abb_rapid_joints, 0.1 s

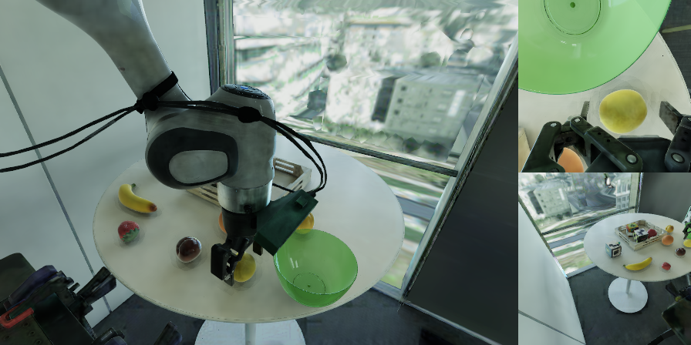R joints -8 21 -15 -140 15 159 -123, 435 -201 33, 0 0 -100, -100 2 0, 88. Camera 160 -414 449, 72 48 -50, 57 -82 2
MoveAbsJ [-8.0,21.4,-15.0,-139.8,14.7,159.3,-123.0], vmax, fine, tool0;
g_MoveTo 88.0;

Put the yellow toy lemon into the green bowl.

MoveAbsJ [-8.0,21.4,-14.9,-139.8,14.8,159.3,-123.0], vmax, fine, tool0;
g_MoveTo 47.6;
